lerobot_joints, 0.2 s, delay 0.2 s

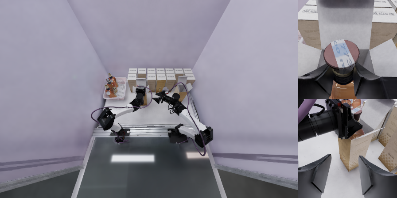R joints 28 59 45 12 -32 0, 265 -57 309, 49 87 -2, 87 -49 -1, 54. L joints -47 86 52 33 -49 -1, 383 84 262, 100 4 -1, 4 -100 2, 33. Camera -165 11 956, 53 -1 -85, 0 -100 1
{"right_j1.pos": 28.3, "right_j2.pos": 58.6, "right_j3.pos": 45.5, "right_j4.pos": 11.7, "right_j5.pos": -31.6, "right_j6.pos": 0.1, "right_grip.pos": 59, "left_j1.pos": -46.6, "left_j2.pos": 85.7, "left_j3.pos": 52.3, "left_j4.pos": 32.6, "left_j5.pos": -48.8, "left_j6.pos": -1.5, "left_grip.pos": 36}

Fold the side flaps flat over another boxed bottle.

{"right_j1.pos": 28.3, "right_j2.pos": 58.6, "right_j3.pos": 45.5, "right_j4.pos": 11.7, "right_j5.pos": -31.6, "right_j6.pos": 0.1, "right_grip.pos": 57, "left_j1.pos": -46.8, "left_j2.pos": 85.6, "left_j3.pos": 52.8, "left_j4.pos": 40.6, "left_j5.pos": -49.4, "left_j6.pos": -1.1, "left_grip.pos": 63}
